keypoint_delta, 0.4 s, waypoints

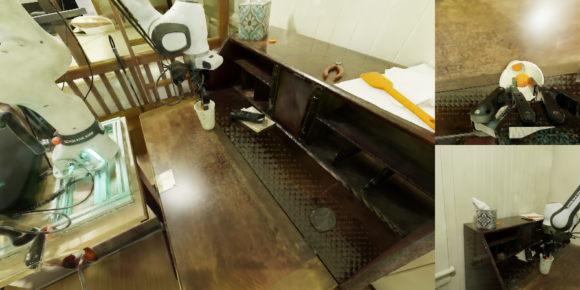R -89 415 636, 0 100 0, -28 0 96, 30. Camera 526, -6 72 69, 100 8 0

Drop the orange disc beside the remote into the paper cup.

R502519500501501486494500515
